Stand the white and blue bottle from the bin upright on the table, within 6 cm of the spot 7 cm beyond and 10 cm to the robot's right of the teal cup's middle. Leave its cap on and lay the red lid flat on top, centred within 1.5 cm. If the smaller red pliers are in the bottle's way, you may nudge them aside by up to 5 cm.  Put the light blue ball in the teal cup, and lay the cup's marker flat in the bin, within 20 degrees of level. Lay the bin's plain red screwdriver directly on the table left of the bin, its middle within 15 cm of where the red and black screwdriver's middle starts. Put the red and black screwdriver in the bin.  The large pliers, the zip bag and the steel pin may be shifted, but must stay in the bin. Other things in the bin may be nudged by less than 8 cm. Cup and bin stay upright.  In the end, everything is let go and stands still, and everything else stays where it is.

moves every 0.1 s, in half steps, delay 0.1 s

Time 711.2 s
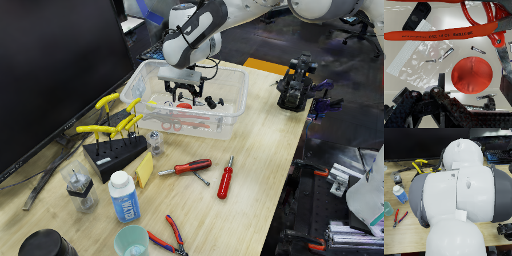C542 R494667471500600500401500517071e565538398

R497522514500440498500
R497522514500450500500
R494522515500456500500
R494522515500466500500
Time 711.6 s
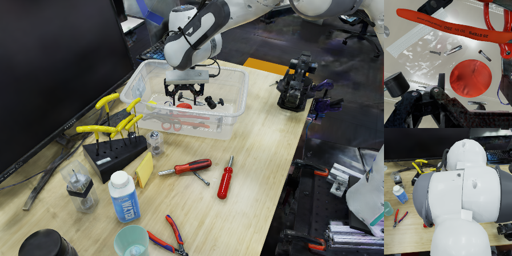C542 R494668470500600500400500492071e566539400

R494522517500472500500
R494528517500480498500
R494534517502486499500
R493540519502490499500
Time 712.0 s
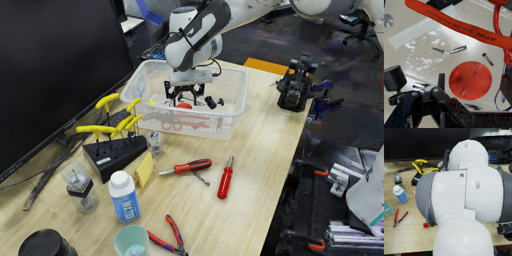C542 R494670470500600499402500482071e566539401

R492544519502492500500
R493536519500494500500
R493528519
R492518519
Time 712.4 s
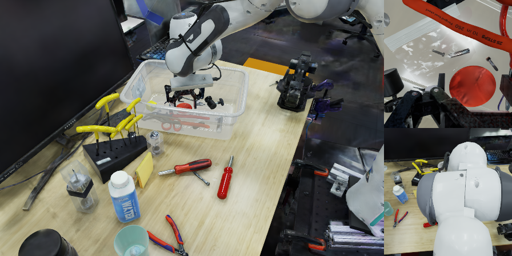C542 R495673470500600500402500481071e565541402

R490514518
R490512518
R492512519
R495512513
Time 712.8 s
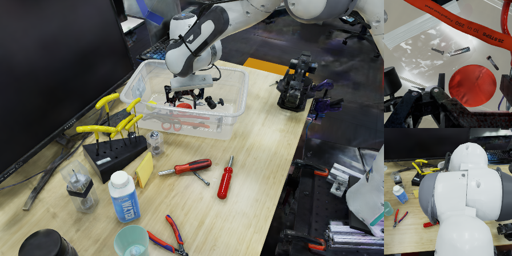C542 R494674471500600500402500480071e565542403

R496508507
hold
hold
R499496494
